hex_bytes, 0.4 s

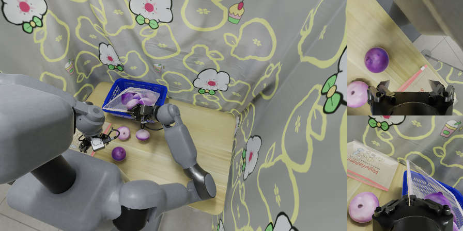R -261 797 527, -81 48 35, 12 -44 89, 2. L -371 794 313, -28 96 1, -83 -24 -50, 87. Camera 942, 0 85 53, 100 0 0

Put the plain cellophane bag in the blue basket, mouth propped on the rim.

7FB7FF7FD7FC8067FBCB4800800800800800800000
